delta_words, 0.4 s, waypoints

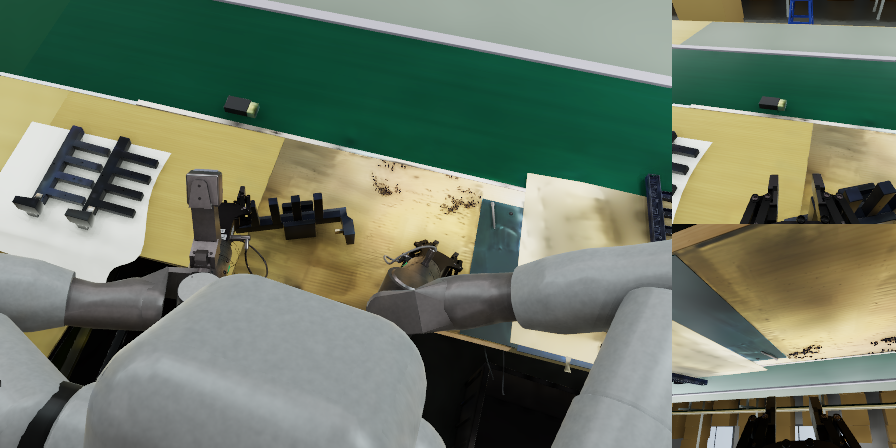R 189 912 410, 41 68 60, -82 0 57, 31. L -181 850 493, 4 38 92, 100 1 -5, 32. Camera 1025, 0 89 45, 100 0 0

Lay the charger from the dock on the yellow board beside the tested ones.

R right 137 down 8 near 24 tipnear 7 cw 24 tipleft 7 open 1 L right 115 down 37 near 33 tipaway 2 ccw 10 tipright 1 open 1
